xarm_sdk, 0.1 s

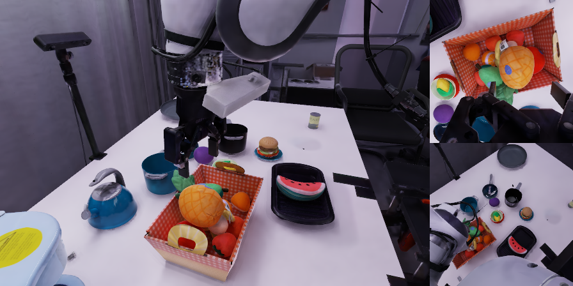R 657 128 210, -1 0 -100, 33 94 0, 86. Camera 505 507 494, 26 -83 -50, -95 -30 -1
arm.set_servo_cartesian([657.2, 128.5, 210.1, -180.0, -0.6, 160.7])
arm.set_gripper_position(824)

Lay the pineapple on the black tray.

arm.set_servo_cartesian([658.4, 129.3, 202.6, -180.1, -0.5, 160.8])
arm.set_gripper_position(820)
